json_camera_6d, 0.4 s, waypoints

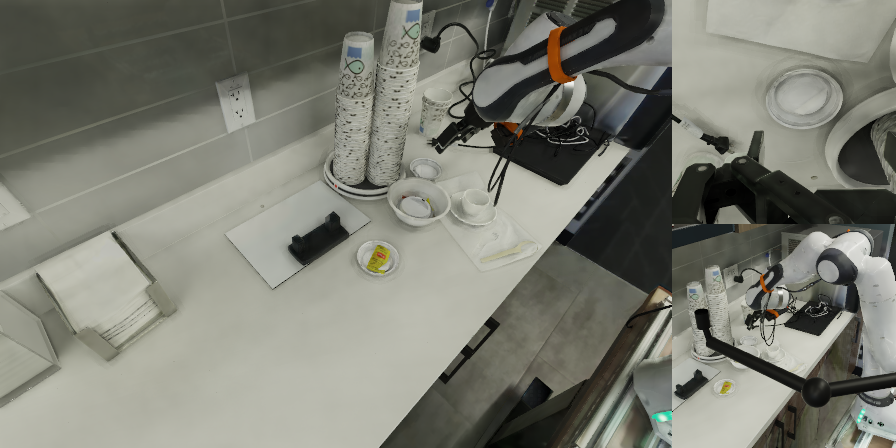R 291 -199 852, -24 37 90, -83 40 -39, 88. Camera 620, 3 -67 -75
{"arm": {"position": [0.291, -0.199, 0.852], "rotation": [0.508, 0.835, -0.211, -0.827, 0.403, -0.392], "gripper": 0.088}}

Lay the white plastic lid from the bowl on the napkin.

{"arm": {"position": [0.209, -0.115, 0.784], "rotation": [0.326, 0.734, -0.595, -0.944, 0.226, -0.239], "gripper": 0.088}}
